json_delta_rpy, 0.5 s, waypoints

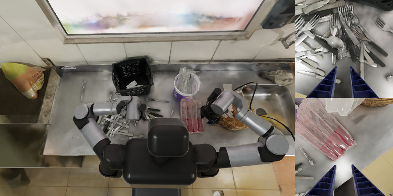R 240 -300 182, 0 1 -100, -71 -70 0, 35. L 296 135 127, 22 4 -97, 44 -90 6, 30. Camera -46 38 1219, 39 2 -92, 0 -100 -2

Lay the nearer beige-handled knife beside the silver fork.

{"right": {"position": {"x": 0.1, "y": 0.1, "z": 0.0}}, "left": {"position": {"x": -50.5, "y": -111.4, "z": -54.8}, "rotation": {"roll": 4.6, "pitch": -1.3, "yaw": 5.9}}}
